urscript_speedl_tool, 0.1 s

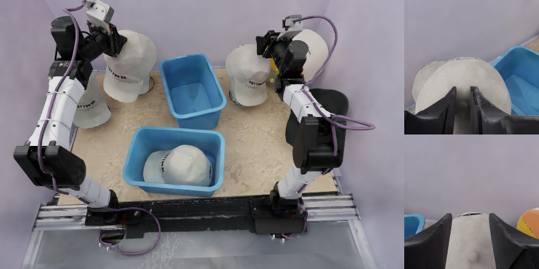R 222 536 716, -24 -15 96, 96 13 26, 46. L -270 478 648, 45 12 89, 87 17 -46, 16. Camera 893, -1 87 50, 100 1 0

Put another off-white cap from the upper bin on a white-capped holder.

speedl(in_tool([0.000, 0.000, 0.000, 0.00, 0.00, 0.00]), a=5) # right
rq_move(125) # right
speedl(in_tool([-0.070, -0.076, 0.096, 0.42, 0.06, -0.06]), a=5) # left
rq_move(255) # left
